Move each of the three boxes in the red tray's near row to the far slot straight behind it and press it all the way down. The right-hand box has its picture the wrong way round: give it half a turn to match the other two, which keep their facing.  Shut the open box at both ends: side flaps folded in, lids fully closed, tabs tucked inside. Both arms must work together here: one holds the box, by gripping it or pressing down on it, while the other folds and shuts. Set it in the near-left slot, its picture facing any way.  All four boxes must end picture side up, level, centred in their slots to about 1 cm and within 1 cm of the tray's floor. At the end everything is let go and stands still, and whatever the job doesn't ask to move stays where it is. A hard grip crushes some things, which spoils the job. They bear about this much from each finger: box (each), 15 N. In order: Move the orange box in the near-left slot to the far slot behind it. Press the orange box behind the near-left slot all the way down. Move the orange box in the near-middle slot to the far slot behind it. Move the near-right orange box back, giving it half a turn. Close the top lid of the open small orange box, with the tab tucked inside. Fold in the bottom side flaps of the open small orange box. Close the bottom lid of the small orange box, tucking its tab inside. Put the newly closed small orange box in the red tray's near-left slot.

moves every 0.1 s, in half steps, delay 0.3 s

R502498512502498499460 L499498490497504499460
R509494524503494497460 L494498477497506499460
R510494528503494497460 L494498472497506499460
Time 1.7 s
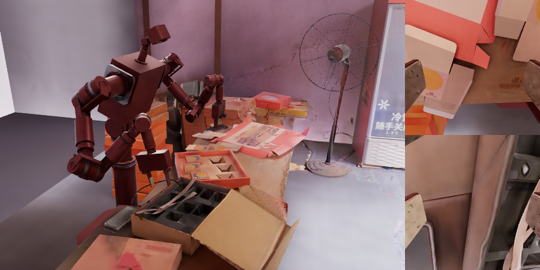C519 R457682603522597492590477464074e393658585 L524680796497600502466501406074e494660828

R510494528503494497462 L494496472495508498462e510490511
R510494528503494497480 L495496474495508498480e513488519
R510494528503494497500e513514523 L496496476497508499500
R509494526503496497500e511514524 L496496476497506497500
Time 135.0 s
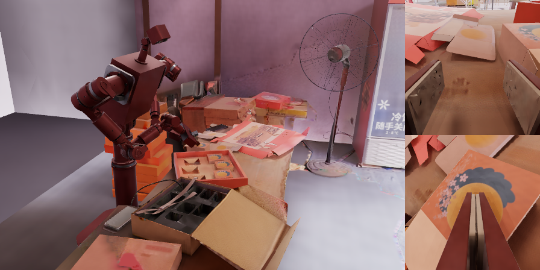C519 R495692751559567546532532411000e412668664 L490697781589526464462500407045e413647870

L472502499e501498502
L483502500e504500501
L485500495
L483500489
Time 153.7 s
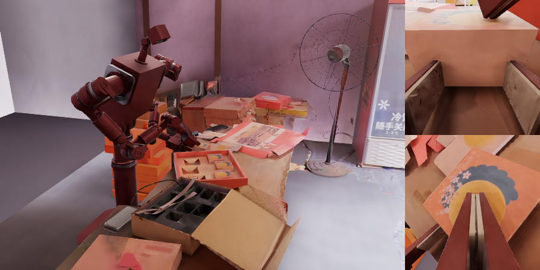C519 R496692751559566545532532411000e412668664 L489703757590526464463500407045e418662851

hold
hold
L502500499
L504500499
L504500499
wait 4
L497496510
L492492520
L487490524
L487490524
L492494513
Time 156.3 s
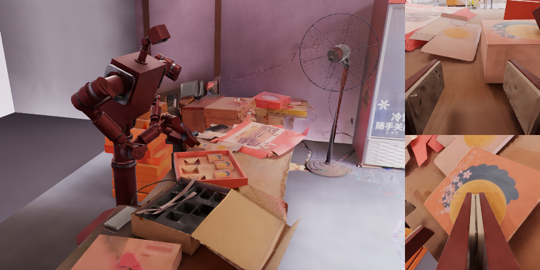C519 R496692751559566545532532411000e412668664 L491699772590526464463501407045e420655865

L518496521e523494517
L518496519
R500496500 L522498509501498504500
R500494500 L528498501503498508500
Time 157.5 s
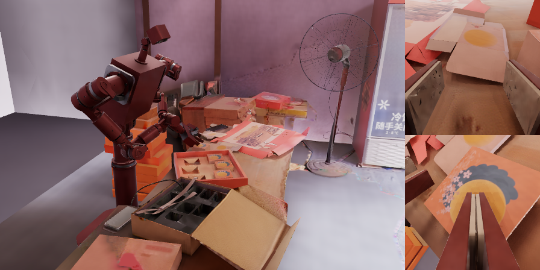C519 R495692751559568545532531411000e412668664 L505697778587537466463501407045e426653870

R499496503499492496500 L523496492504500511500
R497496503497490497500 L526496491502500512500
R497496503497490497500 L526496491505500513500
R497496503498492494500 L526494489505498513500
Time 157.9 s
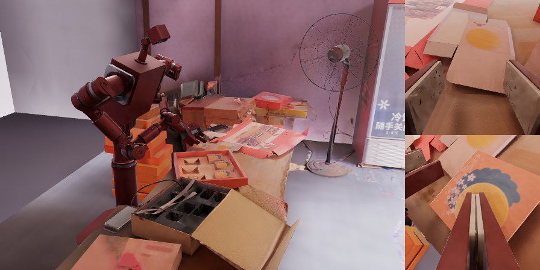C519 R495690751558567546534531411000e413667664 L509697777584543467463501407045e428655869

R499496503499494496500 L520496491501498510500
R497498503497490497500 L520494491503500514500
R496496506496486495500 L524492491507500521500
R495498504495484493500e499502496 L526490489506498521500
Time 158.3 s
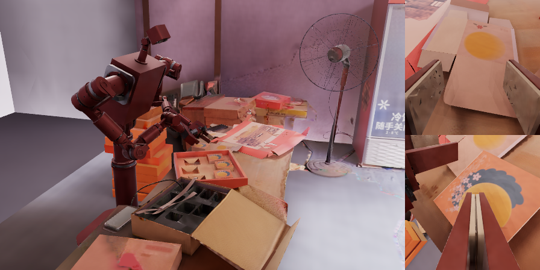C519 R494690752557567548540529413000e414667662 L515696775580552469463501407045e432659864

R497498503496490495500e491502503 L517494489504498516500e524524461
R493500505497488497500 L517492489507500519500e533528450
R492498507494482494500 L519488487509500526500
R495498504495486493500 L519486487506500521500
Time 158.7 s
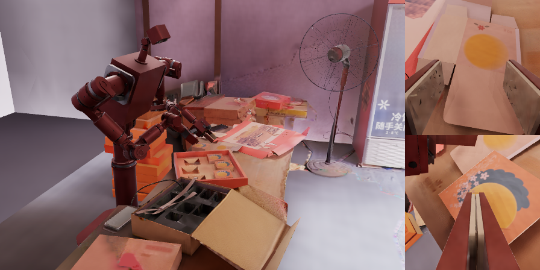C519 R493689753554566551550524417000e415667660 L519695773573563472464501407045e440664858

R496500506495482493500e497502497 L518488485507500525500
R492500507493478492500e497502499 L519490487511500532500
R493500505496488495500 L514488486507500519500e549514429
R495500504495484493500 L512492485507500519500e543508425
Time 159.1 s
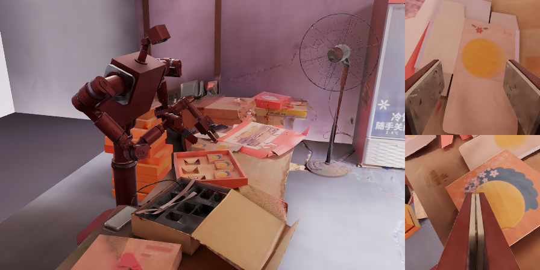C519 R492689754551566555560518422000e417667658 L523693772560576477464501407045e450669846

R492502507493476492500 L507498483511498532500
R492502507493476492500e503498501 L501494474512500534500
R492502507492478490500e494500508 L494498470512500534500
R493502505496488495500 L495498481507500521500
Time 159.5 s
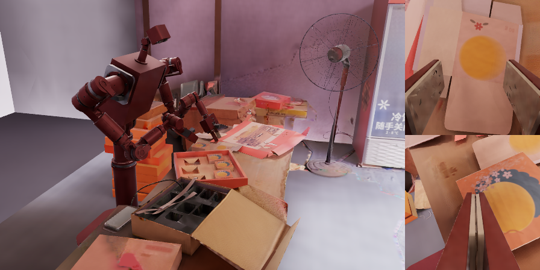C519 R490690755546566559571512431000e417667657 L525692770545588484464501407045e463672830

R495500504497490497500 L493498481505500513500
R497500503497488497500 L486504479505500515500
R497500503496488495500e493502509 L484504474504500518500
R496500506496490495500e486502514 L484504474506500517500
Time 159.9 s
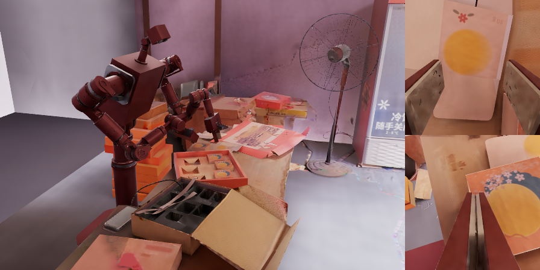C519 R488690756542567562580505441000e418667657 L524692765527596491464501407045e475670815

R496502506499494498500 L489502481504500511500
L491498482503500509500
L491496480503500509500
L490494478503500509500
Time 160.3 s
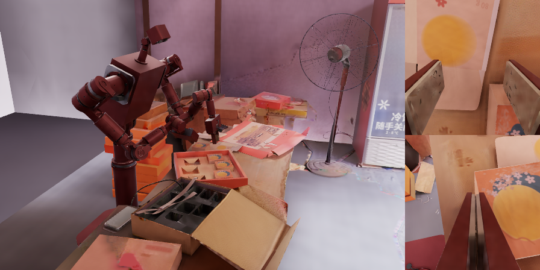C519 R487691757538567563585501447000e418667658 L521693760515599495464500407045e478668807

Re491502510 L491496480503500509500
Re489502510 L491496482503500508500
L493496486503500508500e521488494
L493496488502500506500e525488499
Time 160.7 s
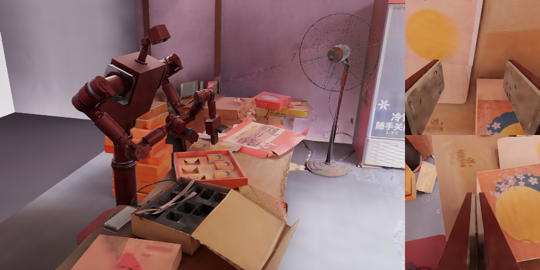C519 R487691757538567563585501448000e418667658 L519693757508600497464501407045e480666801

L496496489502502506500
L496498489502500506500
L497498491
L495500493501500504500e517492505
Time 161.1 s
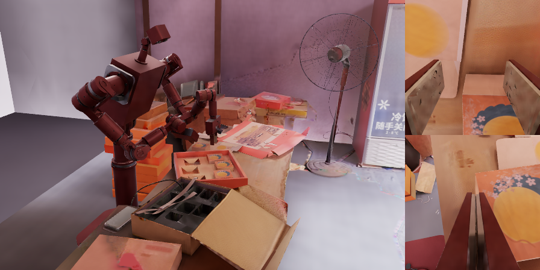C519 R487691757538567564585500448000e417667658 L517692754503600499464500407045e483664799

L495500493e520492508
L497500492
L495500493501500502500
L496500495501500504500
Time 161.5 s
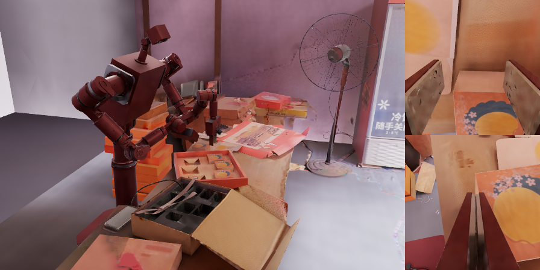C519 R487691757538567564585501448000e417667659 L516692752499600500464500407045e485663798

L498500494e517492507
L498502494e519492510
L499502496501500502500
L497500497
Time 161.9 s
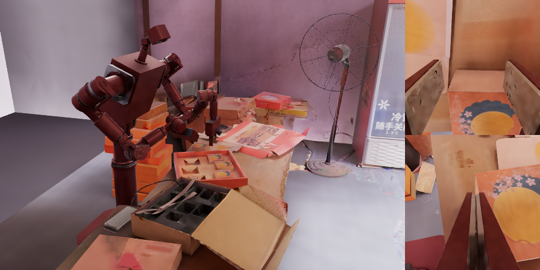C519 R487691757538567564585500448000e417667659 L515692750498600501464500407045e486662798

L497500497501500502500
L498500494
L498500494501500502500e517492507
L497500497e518490508
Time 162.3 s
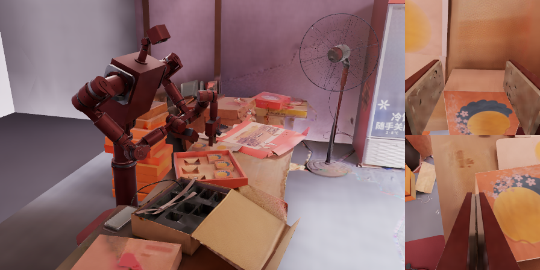C519 R487691757538567564585501448000e417667659 L515692750497600501464500407045e488661799

Re492502507 L499500498501502502500
Re492502507 L499500496
L499500496501500502500
L498500494
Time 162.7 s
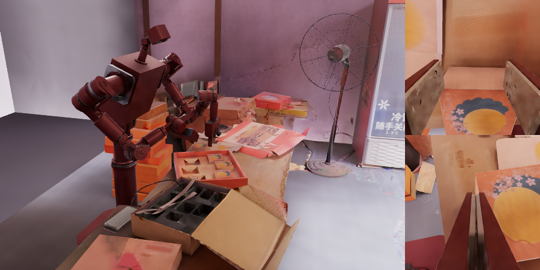C519 R487691757538567564585500448000e417667659 L514692749495600502464500407045e490660799

hold
Le510494505
Le511496507
hold
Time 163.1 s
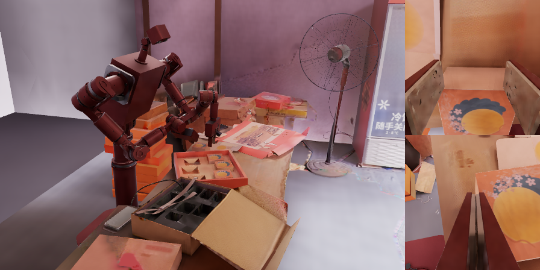C519 R487691757538567564586500448000e416667659 L514692748494600502464500407045e491660799

hold
hold
L498502501
R498500501 L498504501
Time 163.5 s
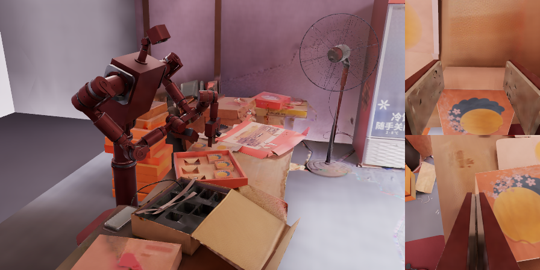C519 R487691757538567564585501448000e416667659 L514692748494600502464500407045e492659799

R498502501 L497502499
R498502501 L496504499
L496504499500502500500
R497502499 L496504499e509496507
R497502499500502500500 L496504499e510496509
R498502501 L498504501
R498502501 L497504499
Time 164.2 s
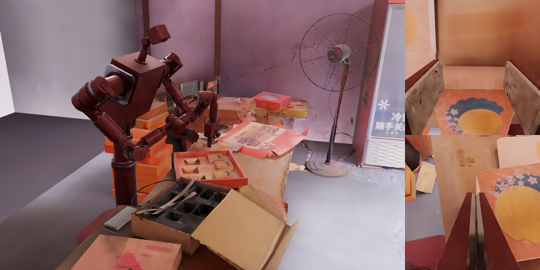C519 R487691757538567564585501448000e415667660 L513693748494600502463500407045e491659800

L497502499
R498504501 L497502499501502502500
R498504501 L498504501
R498504501 L498506501
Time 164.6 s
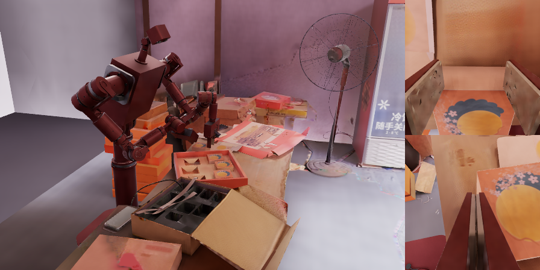C519 R487691757539567563585500448000e415668660 L512694747494600502463500407045e492659801

R500506500500502500500 L498506501
R500506500 L498506501
R498504501 L497506499
R498504501 L497504499
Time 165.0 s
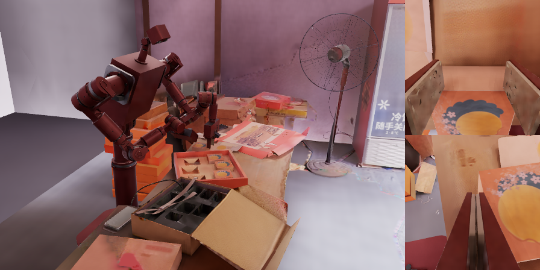C519 R487692757539567563585500447000e414668660 L512694747493600502463500407045e492659801

R500506500 L498504501e507498508
Le507496508
R499504498 L501504502
R499504498 L499504498
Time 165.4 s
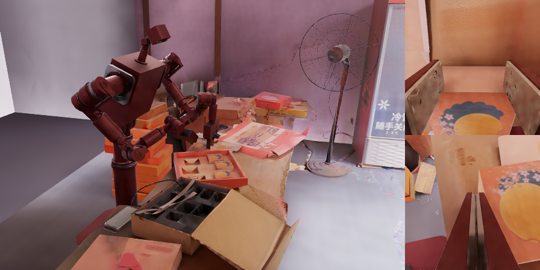C519 R486692757539567563585500447000e414668660 L512695747493600502462500407045e492659801

R500504500 L498506501
R500504500 L498506501
R500506500 L498506501
R500506500 L500504500
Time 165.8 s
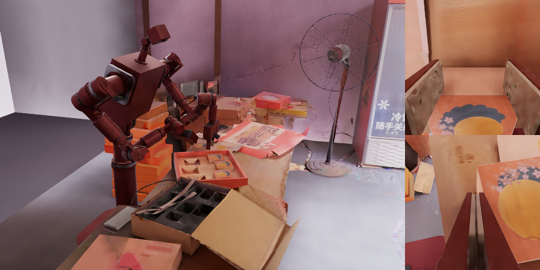C519 R487693757540567563584500446000e414668660 L512696747493600502462500407045e492659802

R500506500 L500504500
R500506500 L498506501
R502506499 L496506501
R502504499 L496504501
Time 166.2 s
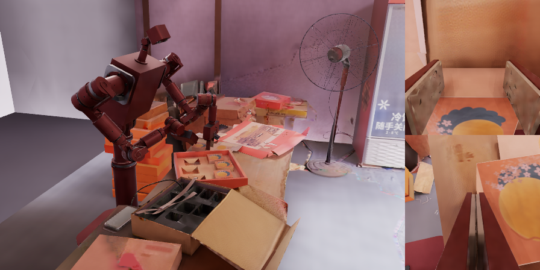C519 R487694757540567563584500446000e413668660 L511697747493600502462499407045e492659803

R502502499 L496502501
R501502497 L496502501
R502502499 L496502501
R504502499 L496502501
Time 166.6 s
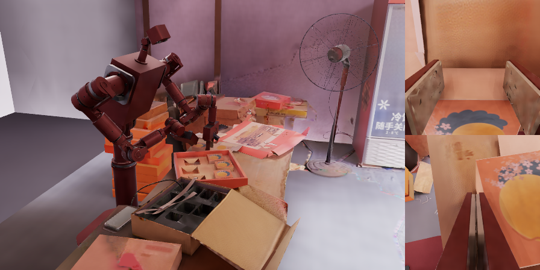C519 R487695757539567563584501446000e413668659 L511698747493600502462500407045e492660803

R504500499 L497500503
L497500503
R502500499
L496502501
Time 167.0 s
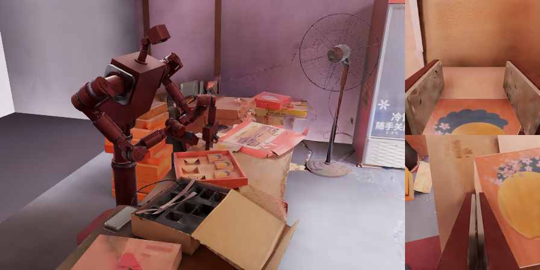C519 R487696757539567563585501447000e414668659 L510698748493600502462500407045e491660803

R502500499
hold
R503500497 L498500501
L496500501
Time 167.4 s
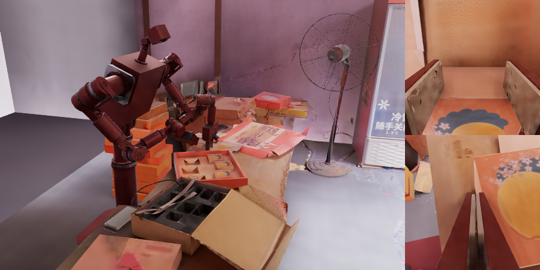C519 R487696757539567563585501447000e414668659 L510698748494600502462500407045e491660803

L496500501
R504500499
R500500500 L500500500
hold
hold
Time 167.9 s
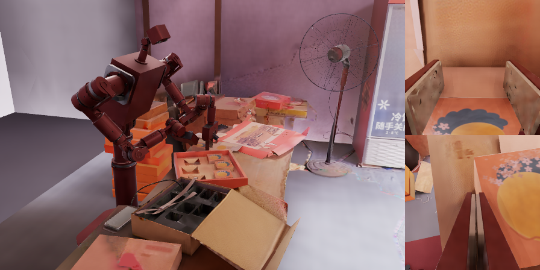C519 R487696757538567563585501447000e414668659 L510698748494600502462500407045e491660803

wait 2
R504472499 L498472501
R504444499 L498444501
R503434497 L499436498
R502436495 L499436496
R496446478500494500500 L494446483500494500500
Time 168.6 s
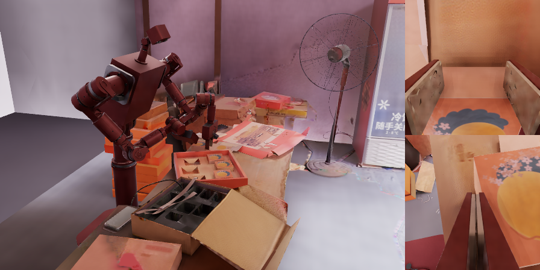C519 R487692757538567563585501448000e415668660 L510694748494600503463500407045e492660802

R492456460500488500500 L492454471500490500500e523472470
R495476462500490500500 L492474471500490500500e524476485
R497492467500492500500 L496490478500492500500
R496498472500494500500e493506488 L495496481500494500500
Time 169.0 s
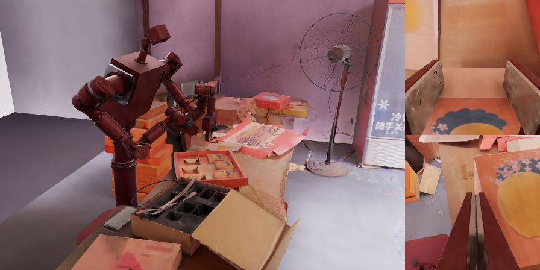C519 R486679754536567565587501450000e419666660 L509682746494600502466500406045e495656795

R498498471500494500500e490506491 L494496479500494500500
R496496472500494500500 L494496479500492500500e516484498
R500498481 L495498487e522484509
R500500481500496500500 L496500489500496500500
